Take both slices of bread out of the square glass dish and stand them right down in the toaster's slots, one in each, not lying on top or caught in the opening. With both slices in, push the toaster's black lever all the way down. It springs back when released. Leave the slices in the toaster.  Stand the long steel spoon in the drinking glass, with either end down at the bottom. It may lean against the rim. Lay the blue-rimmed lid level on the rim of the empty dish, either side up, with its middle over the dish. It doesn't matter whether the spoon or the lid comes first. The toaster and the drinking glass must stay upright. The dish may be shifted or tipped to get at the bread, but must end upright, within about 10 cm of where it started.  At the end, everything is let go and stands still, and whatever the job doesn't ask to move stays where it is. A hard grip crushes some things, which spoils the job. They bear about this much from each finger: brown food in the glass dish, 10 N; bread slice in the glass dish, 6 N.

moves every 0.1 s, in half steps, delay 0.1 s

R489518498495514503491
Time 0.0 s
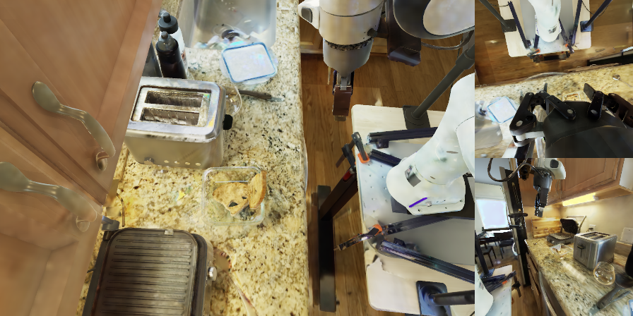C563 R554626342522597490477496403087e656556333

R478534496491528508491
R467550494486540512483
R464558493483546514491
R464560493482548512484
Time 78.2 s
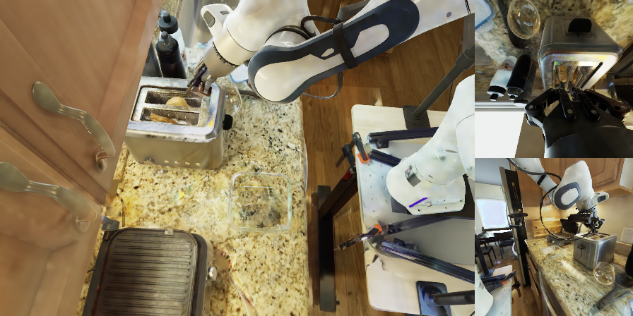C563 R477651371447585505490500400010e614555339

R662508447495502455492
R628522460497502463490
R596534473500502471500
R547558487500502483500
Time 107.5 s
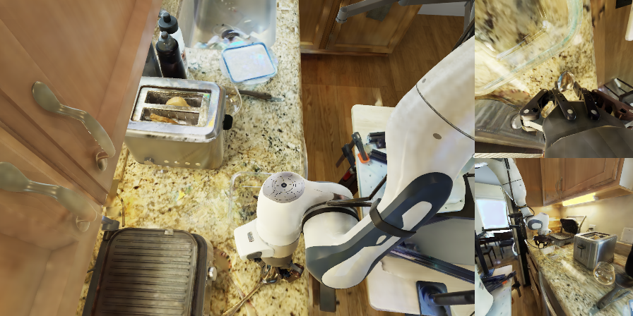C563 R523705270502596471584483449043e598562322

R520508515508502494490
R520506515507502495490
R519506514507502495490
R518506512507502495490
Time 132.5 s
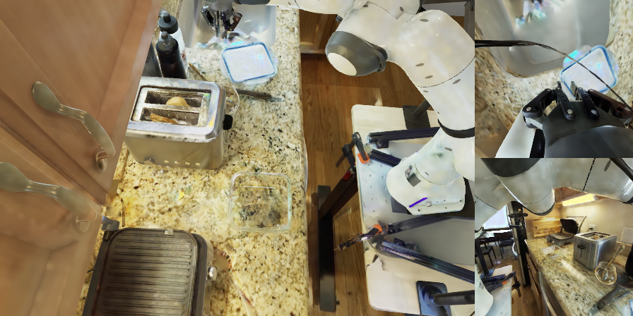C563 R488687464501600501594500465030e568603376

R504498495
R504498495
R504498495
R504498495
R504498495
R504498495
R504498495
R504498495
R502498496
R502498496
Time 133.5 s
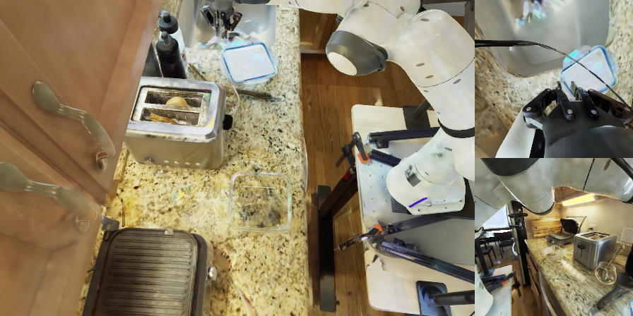C563 R489687464501600500594500465030e568603376

hold
hold
hold
hold
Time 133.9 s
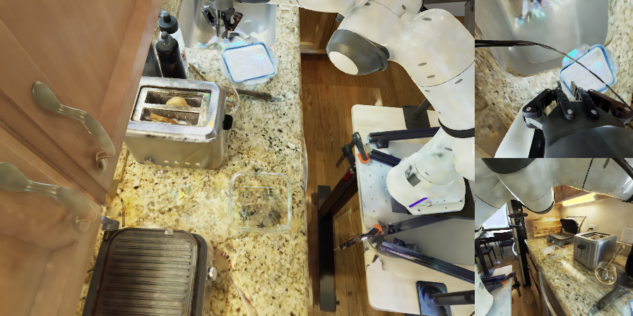C563 R489687463501600500594499465030e568602375

R498502504
R498502504
R498502504
R497526507
R497550507
R497570509
R496584512
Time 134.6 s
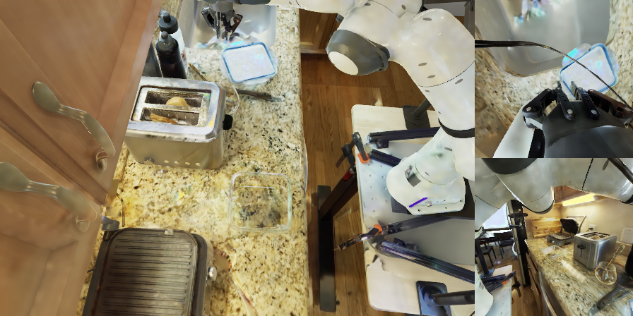C563 R489689463500600500594500465030e568602375

R496582515
R494574516
R494560516
R493548515
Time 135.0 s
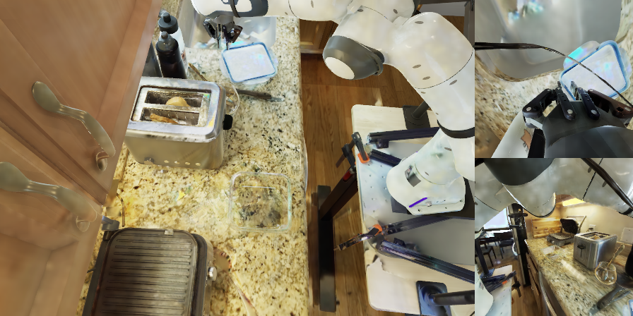C563 R489701463501600500594499465030e567606376

R493536515
R492528513
R492526513
R492526513
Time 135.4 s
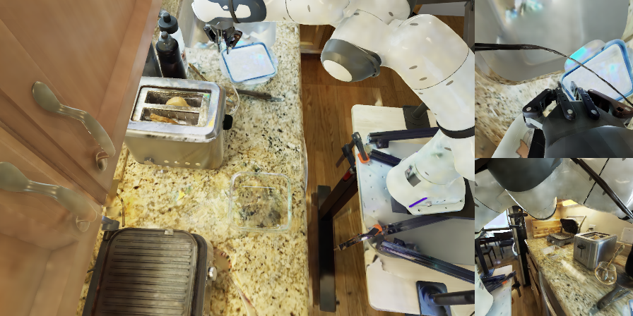C563 R490704463502600500594499465030e566608376

R492522513
R492518513
R492516513
R492514513
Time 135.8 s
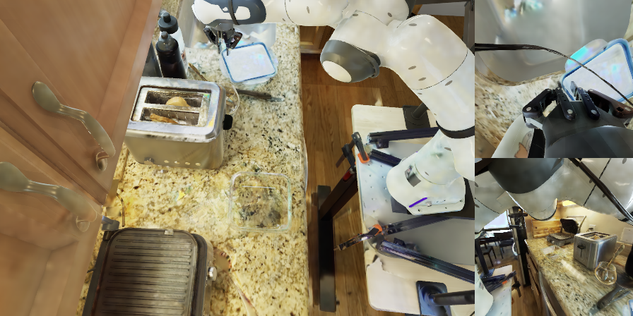C563 R489705463502600500594499465030e566609376

R492512513
R492508510
R490504507
R491500504
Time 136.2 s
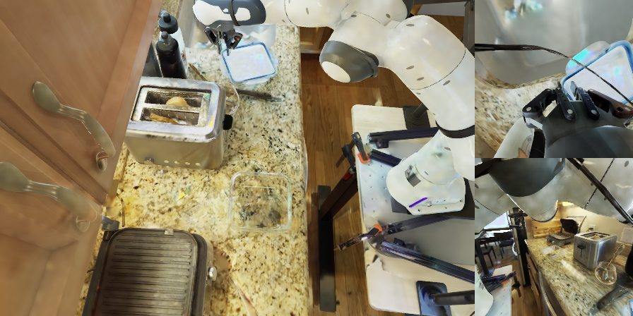C563 R489707464501600501594499465029e566610377

R493498500
R498498497
R502498496
R504498495
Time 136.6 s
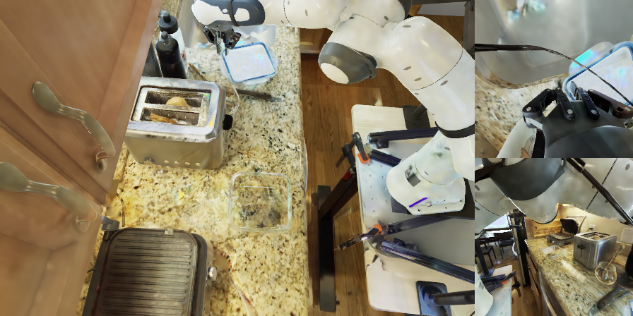C563 R488707465500600501594500465029e566611378

R505498497
R505498497
R505498497
R503498498
R503498498
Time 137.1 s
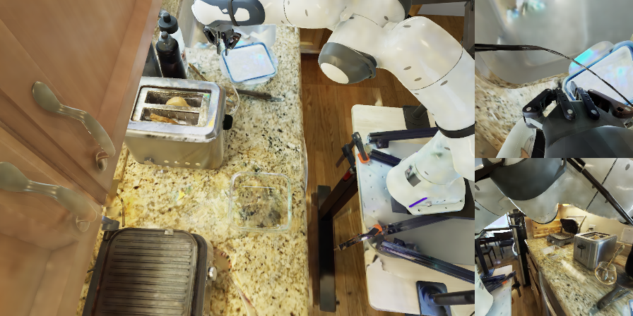C563 R488707465500600500594500465029e566611378

hold
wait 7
R502498499500502500470
R502498499500502500470
R502498499500502500471
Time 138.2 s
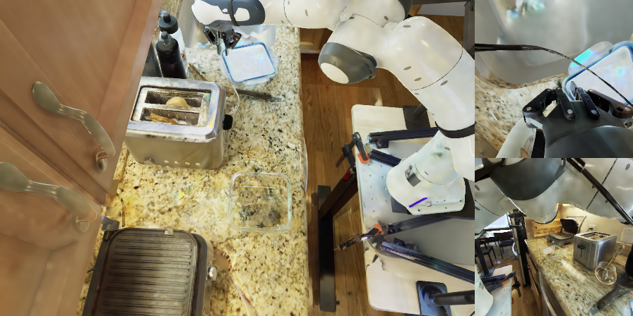C563 R488707465500600500594500465017e566611378

R502498499500502500483
R501500497500502500483
R501500497500502500483
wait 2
R501476497
R501452497
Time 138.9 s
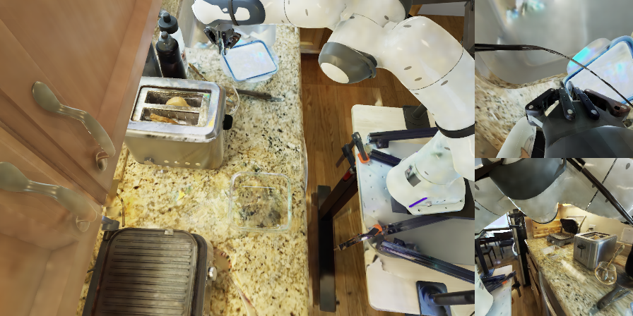C563 R489707465500600500594500465017e566610378

R502424492500500500490
R504404488500498500490
R512380475501492497490
R518364463502486496490
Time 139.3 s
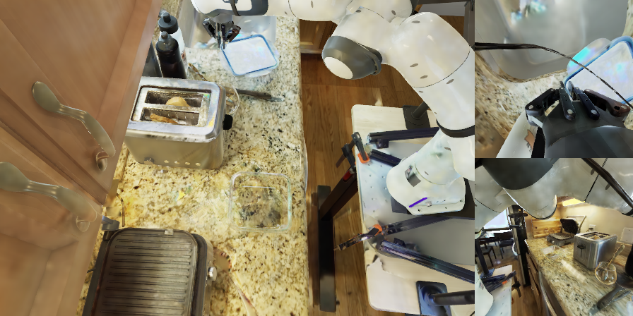C563 R488695463498600499594501465017e568604376

R524354454504480495490
R527350447504478495490
R530352445504476495490
R531356447504476495490
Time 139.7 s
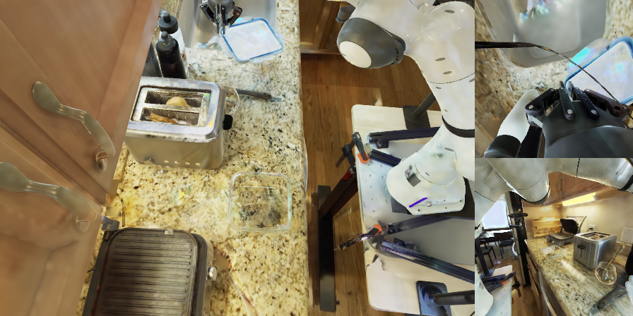C563 R489672456498600499596501472017e572591370

R532374437504472495490
R532390427504470495490
R532420402505464497490
R533444382505458497490
